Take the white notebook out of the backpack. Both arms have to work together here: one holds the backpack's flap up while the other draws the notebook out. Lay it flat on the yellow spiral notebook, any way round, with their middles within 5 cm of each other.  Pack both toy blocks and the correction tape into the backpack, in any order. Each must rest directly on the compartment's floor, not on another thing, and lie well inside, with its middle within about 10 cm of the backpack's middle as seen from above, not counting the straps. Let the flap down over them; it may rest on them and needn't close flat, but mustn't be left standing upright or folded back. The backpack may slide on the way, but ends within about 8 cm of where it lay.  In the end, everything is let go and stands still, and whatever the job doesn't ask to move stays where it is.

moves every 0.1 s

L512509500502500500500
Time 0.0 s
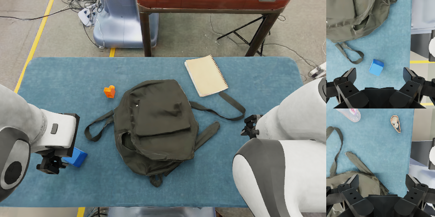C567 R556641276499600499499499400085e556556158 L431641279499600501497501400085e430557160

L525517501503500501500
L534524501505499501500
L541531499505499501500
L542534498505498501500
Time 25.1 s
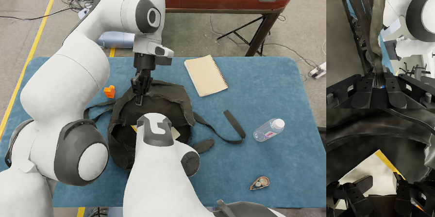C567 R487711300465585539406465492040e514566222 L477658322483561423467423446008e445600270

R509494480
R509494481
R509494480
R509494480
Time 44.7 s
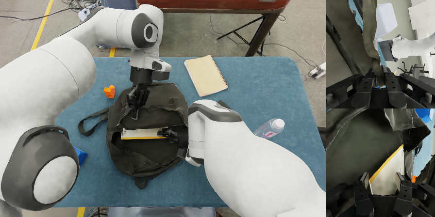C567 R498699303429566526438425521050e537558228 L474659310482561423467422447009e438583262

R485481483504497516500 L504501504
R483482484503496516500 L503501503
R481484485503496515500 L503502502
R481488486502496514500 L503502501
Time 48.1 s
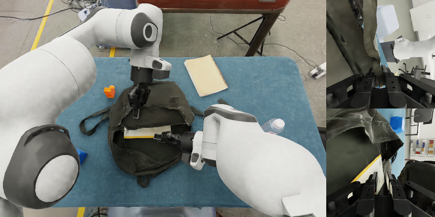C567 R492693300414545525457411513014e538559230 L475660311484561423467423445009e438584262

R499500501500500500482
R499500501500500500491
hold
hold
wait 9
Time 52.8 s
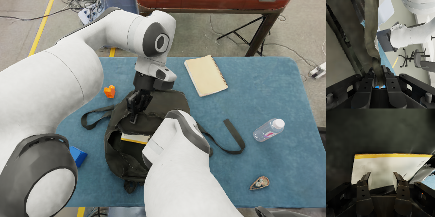C567 R492704303467578554406468489040e520562221 L473659306468562428458423452009e440579259

R497519500e469515494
R495516498
R493513495
R493511494
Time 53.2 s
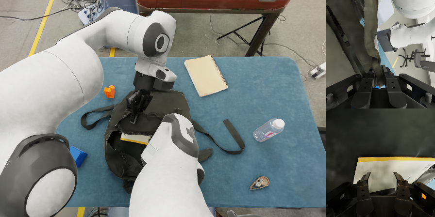C567 R492707304469577555405470487040e514565219 L473659306468562428458423452009e440579259

R492509488496499503500e486505491
R491508482493499503500e489503489
R489508476491499503500
R489508471490499503500
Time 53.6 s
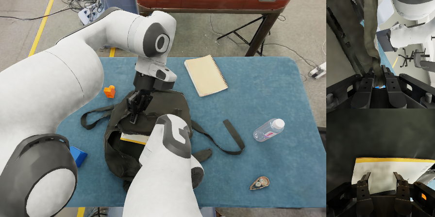C567 R491708303467579553406469489040e512565218 L473659306468562428458423452009e440579259

R492507474491499502500
R492507472491499502500
R492507469490499502500e502496492
R491507468490499502500e503495492
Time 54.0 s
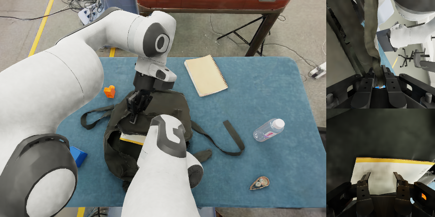C567 R490708301467581549406468490040e512565217 L473659306468562428458423452009e440579259

R492507469491499502500
R492507469491499502500
R492507467491499502500
R492507466491499503500
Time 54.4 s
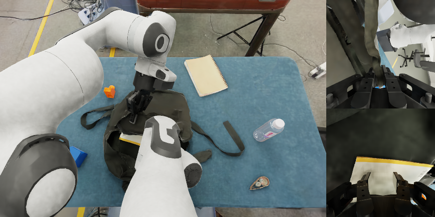C567 R489708299467582546406467492040e512565217 L473659306468562428458423452009e440579259

R493507466490499503500
R494507469492498503500
R496507471493498502500e506495495
R497507473494499502500
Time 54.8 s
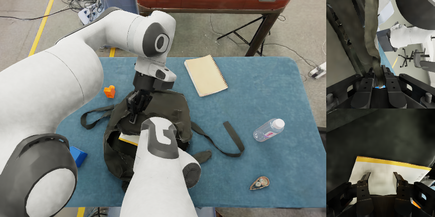C567 R488708297467584544406467493040e513564216 L473659306468562428458423452009e440579259

R497507474494499502500
R497507475494499502500
R498507475494498502500
R498507476495498502500
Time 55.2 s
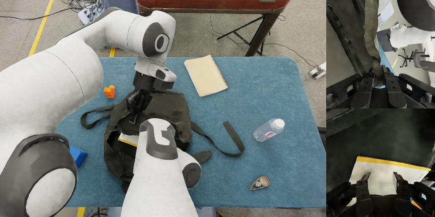C567 R488708295466584542406466493040e514564216 L473659306468562428458423452009e440579259

R499507480496499501500
R500506486
R500505490
R500503493
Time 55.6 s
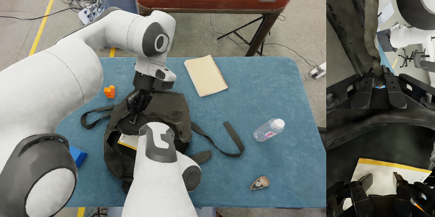C567 R488709291466585540406466494040e514563216 L473659306468562428458423452009e440579259

R500501496
hold
hold
R499499501
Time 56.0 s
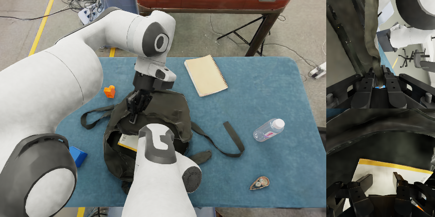C567 R488710290466586539406466494040e514563215 L473659306469562428458423452009e440579259

R499498502
R499498502
R499498502
R499498503
R499498503
R499499503
R497499504501501501510
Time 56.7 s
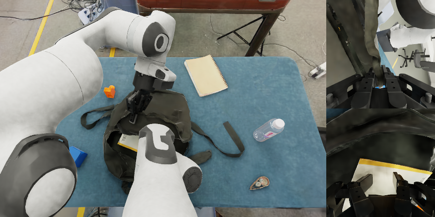C567 R488710290465586539407465494041e514563215 L473659306469562428458423452009e440579259

R495499506501502501510
R494499507501503500508
R495500508501504499500
R496493508501503499500
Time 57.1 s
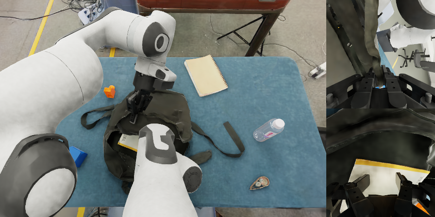C567 R486710290464585539407463494050e514563215 L473659306469562428458423452009e440579259

R496486508501503498500
R497480506500503498500 L500501498
R499476505500504498500 L500501496
R502479501495508498500 L500501496
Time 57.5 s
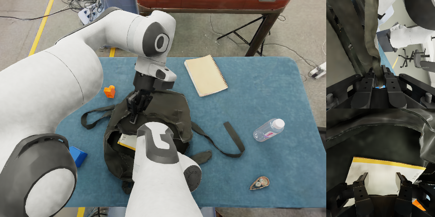C567 R486706291464585539407462497050e517561215 L473659306469562428458423452009e440579259

R505485496491513499500 L500501496
R507491493488517500500 L499501497
R510494492487520500500 L499501497
R513496491486521500500 L499501497
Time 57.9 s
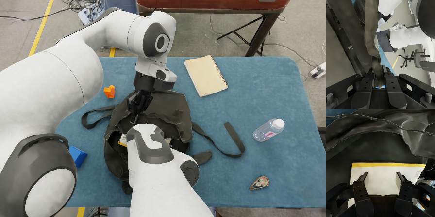C567 R486704288468589532409462515050e521559216 L473659306468561428458423453009e440579259

R514497490485522500500 L499501498
R512496494490516499500
R512494494491516499500
R512494495492515499500
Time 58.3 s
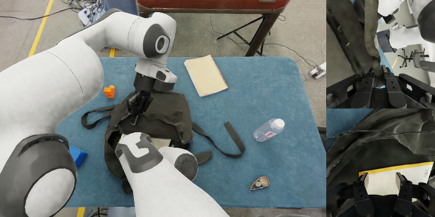C567 R488705284472593524413465535050e525558218 L473659305468561427458422453009e440579259

R512493495493515500500
R512493495493515500500
R512493496493515500500
R510493496493515500500
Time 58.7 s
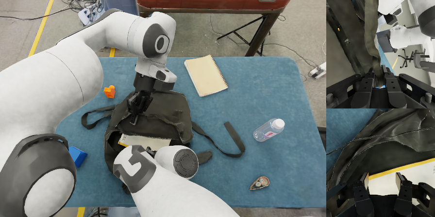C567 R491706282475595518419469550050e528557218 L473659305469561428458423453009e440579259

R507493497495512501500
R504493500498508501500
R503493503500504501500
R502493506
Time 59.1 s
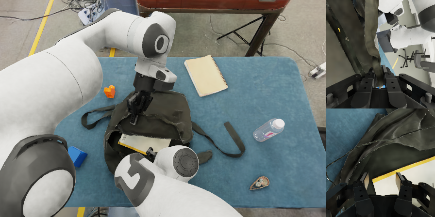C567 R492705280476596516423472557050e530556217 L473659305469562428458423452009e440578258

R501494507
R501494508
R501495507
R501496506
